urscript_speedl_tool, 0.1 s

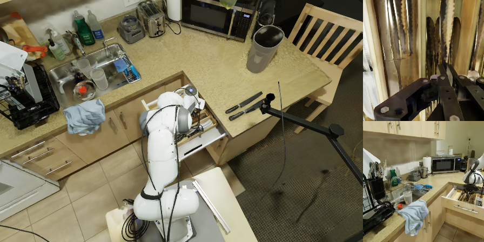R 58 1402 791, 1 99 15, -50 -12 86, 7. Camera 1306, 0 89 46, 100 0 0

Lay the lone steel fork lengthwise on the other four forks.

speedl(in_tool([0.002, -0.003, 0.020, 0.00, 0.00, 0.00]), a=5)
rq_move(255)
